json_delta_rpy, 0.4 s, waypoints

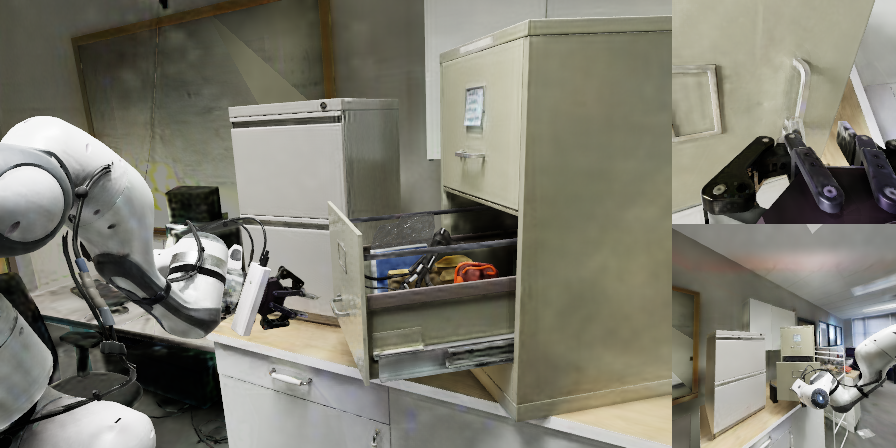R 520 -4 235, 76 -48 -43, -36 23 -90, 40. Camera -198 -579 634, 80 55 -23, 55 -83 -6

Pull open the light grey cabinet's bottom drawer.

{"arm": {"position": {"x": -30.3, "y": 35.1, "z": 15.0}, "rotation": {"roll": -0.6, "pitch": -0.2, "yaw": 0.4}, "grip": 0.46}}
